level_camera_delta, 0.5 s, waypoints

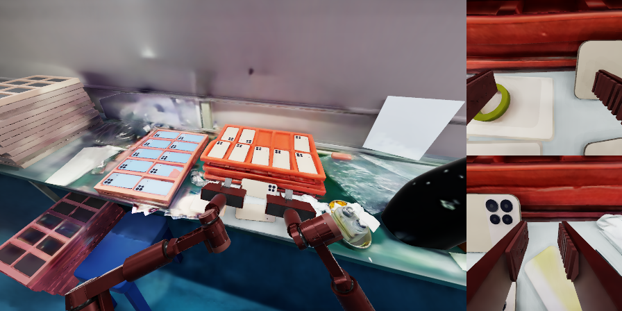R 217 577 411, 19 55 81, 97 2 -24, 27. L -14 575 467, 19 56 81, 97 1 -24, 89. Base. Camera 646, 0 64 77, 100 0 0

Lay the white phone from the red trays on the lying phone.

R500502503502501500501 L505502503502501498459 B500500500
